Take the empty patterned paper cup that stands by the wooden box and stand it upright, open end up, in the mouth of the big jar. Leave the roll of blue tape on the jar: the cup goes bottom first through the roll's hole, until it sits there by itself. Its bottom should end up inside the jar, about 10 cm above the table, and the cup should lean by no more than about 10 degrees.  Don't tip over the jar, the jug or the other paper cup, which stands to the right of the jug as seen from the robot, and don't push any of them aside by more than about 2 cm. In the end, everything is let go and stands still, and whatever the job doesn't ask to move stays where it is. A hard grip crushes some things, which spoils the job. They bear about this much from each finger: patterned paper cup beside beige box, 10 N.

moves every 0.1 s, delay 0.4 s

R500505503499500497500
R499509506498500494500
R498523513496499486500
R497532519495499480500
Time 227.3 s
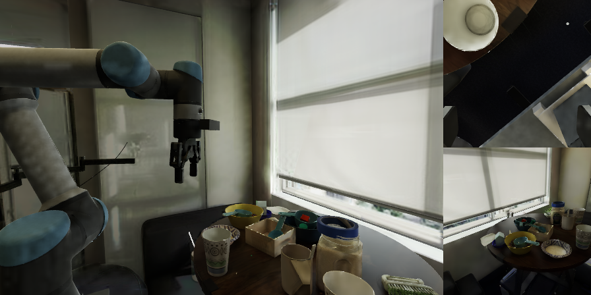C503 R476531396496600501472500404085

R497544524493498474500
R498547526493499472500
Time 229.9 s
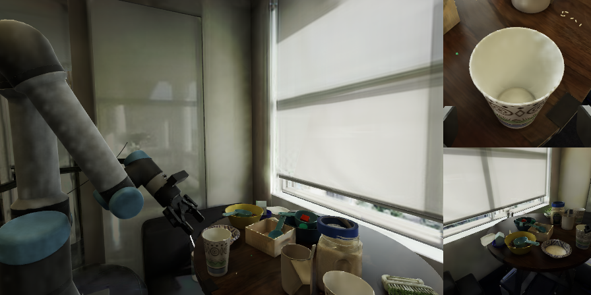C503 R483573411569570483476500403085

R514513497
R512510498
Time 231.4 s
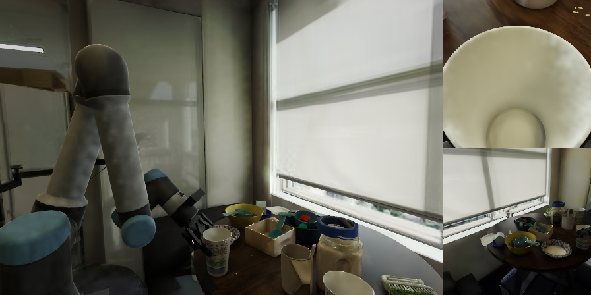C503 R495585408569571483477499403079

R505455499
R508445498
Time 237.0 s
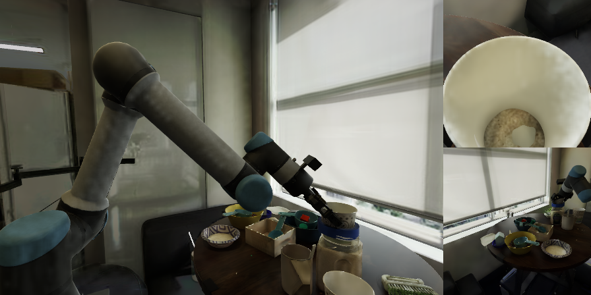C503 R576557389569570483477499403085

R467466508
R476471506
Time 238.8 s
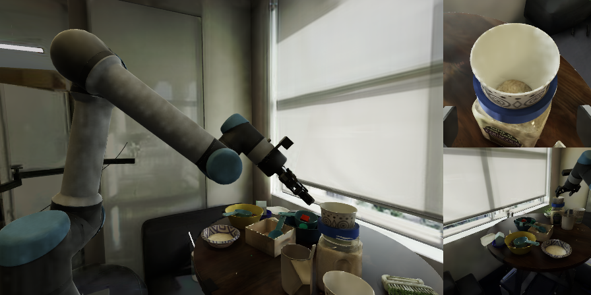C503 R560544393569570483477499403085

hold
hold
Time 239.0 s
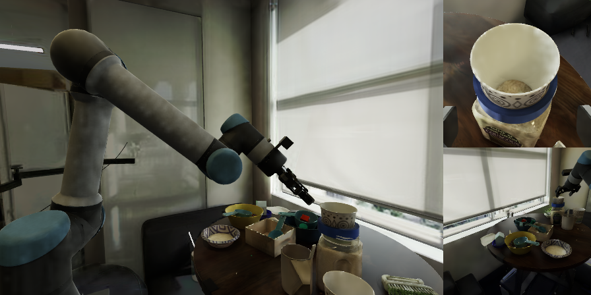C503 R560544393569570483477499403085

hold
hold
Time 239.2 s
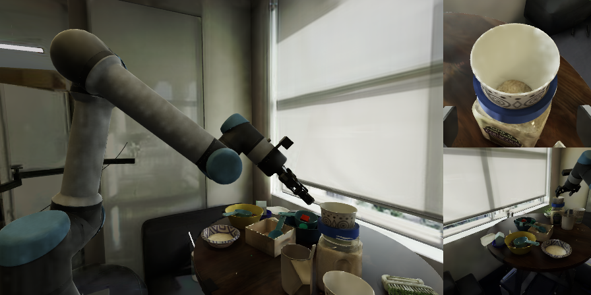C503 R560544393569570483477499403085

hold
hold
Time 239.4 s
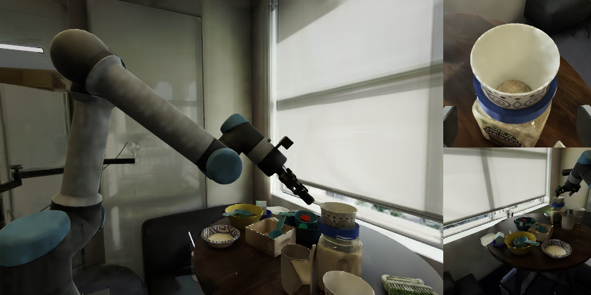C503 R560544393569570483477499403085

hold
hold
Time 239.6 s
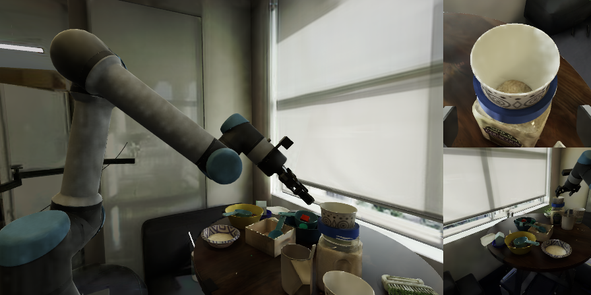C503 R560544393569570483477499403085

done
